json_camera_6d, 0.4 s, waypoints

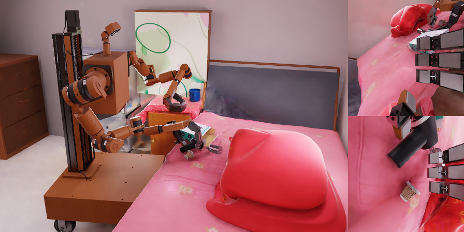R 84 169 1933, 16 96 25, -47 -15 87, 71, tips -132 -44 139, -172 -125 132, -149 -155 130, -126 -181 117. L 75 -68 2337, 93 37 4, -10 35 -93, 35, tips -134 63 126, -131 103 125, -107 130 125, -82 153 114. Camera 860, 0 -94 -34
{"right": {"position": [0.084, 0.169, 1.933], "rotation": [-0.870, 0.252, -0.423, -0.467, -0.148, 0.872], "gripper": 0.071, "thumb": [-0.132, -0.044, 0.139], "index": [-0.172, -0.125, 0.132], "middle": [-0.149, -0.155, 0.130], "ring": [-0.126, -0.181, 0.117]}, "left": {"position": [0.075, -0.068, 2.337], "rotation": [0.361, -0.859, -0.362, -0.101, 0.350, -0.931], "gripper": 0.035, "thumb": [-0.134, 0.063, 0.126], "index": [-0.131, 0.103, 0.125], "middle": [-0.107, 0.130, 0.125], "ring": [-0.082, 0.153, 0.114]}}

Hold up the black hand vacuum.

{"right": {"position": [0.084, 0.175, 1.935], "rotation": [-0.872, 0.244, -0.425, -0.469, -0.166, 0.867], "gripper": 0.070, "thumb": [-0.132, -0.043, 0.139], "index": [-0.171, -0.125, 0.132], "middle": [-0.149, -0.154, 0.130], "ring": [-0.125, -0.181, 0.117]}, "left": {"position": [0.075, -0.068, 2.337], "rotation": [0.359, -0.861, -0.360, -0.102, 0.347, -0.932], "gripper": 0.034, "thumb": [-0.134, 0.063, 0.126], "index": [-0.131, 0.103, 0.125], "middle": [-0.106, 0.130, 0.125], "ring": [-0.081, 0.152, 0.114]}}
